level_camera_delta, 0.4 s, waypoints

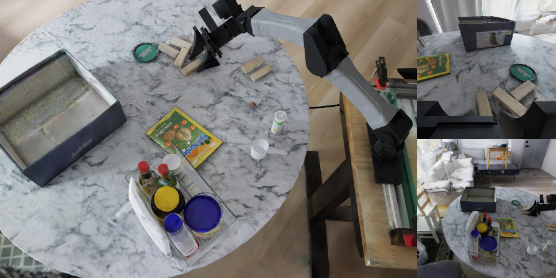R -46 890 740, -83 40 -39, -43 0 90, 57. Camera 905, -1 89 46, 100 1 0

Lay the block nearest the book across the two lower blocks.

R499500500501501499499
